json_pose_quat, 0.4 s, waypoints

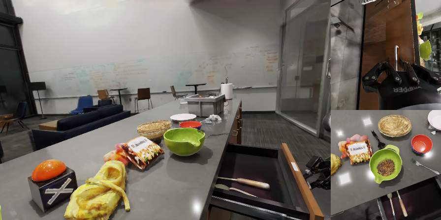R 286 -117 -105, 31 83 -45, 40 31 86, 41. Camera -17 615 341, 90 -39 -19, -41 -91 -8
{"arm": {"position": [0.286, -0.117, -0.105], "rotation": [0.023, 0.265, 0.810, 0.522], "gripper": 0.041}}

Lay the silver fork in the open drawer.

{"arm": {"position": [0.296, -0.168, -0.027], "rotation": [0.002, 0.367, 0.827, 0.426], "gripper": 0.040}}
